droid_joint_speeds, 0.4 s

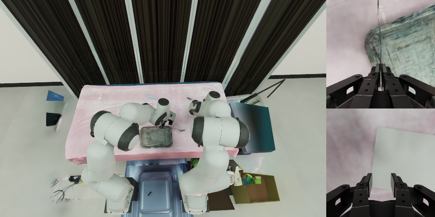R joints 8 11 -21 -138 9 148 -44, 483 -362 102, 0 2 -100, -36 -93 -2, 30. L joints -27 21 -6 -129 4 148 27, 447 -46 67, -2 1 -100, -95 31 2, 3. Camera -106 -43 1213, 53 0 -85, -1 -100 0

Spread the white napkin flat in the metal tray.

[-0.03, 0.23, 0.09, 0.07, 0.14, 0.14, 0.04, 0.67, 0.00, -0.29, 0.26, -0.46, -0.12, 0.16, -0.99, 1.00]
